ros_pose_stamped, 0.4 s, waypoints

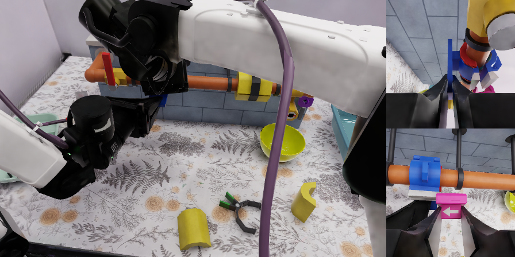R 317 82 221, 84 -3 -55, 8 -98 17, 28. L 334 124 162, 99 -14 -7, 7 -2 100, 6. Camera -113 2 519, 72 5 -69, 11 -99 4
right_pose: {position: {x: 0.3171, y: 0.0819, z: 0.2207}, orientation: {x: 0.876, y: 0.075, z: 0.473, w: 0.058}}
right_gripper: {position: 0.0277}
left_pose: {position: {x: 0.3337, y: 0.1241, z: 0.1622}, orientation: {x: 0.554, y: 0.477, z: 0.448, w: 0.514}}
left_gripper: {position: 0.0059}

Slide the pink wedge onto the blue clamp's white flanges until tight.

right_pose: {position: {x: 0.3172, y: 0.0828, z: 0.2075}, orientation: {x: 0.876, y: 0.076, z: 0.472, w: 0.058}}
right_gripper: {position: 0.0000}
left_pose: {position: {x: 0.3337, y: 0.1240, z: 0.1718}, orientation: {x: 0.542, y: 0.471, z: 0.449, w: 0.531}}
left_gripper: {position: 0.0000}
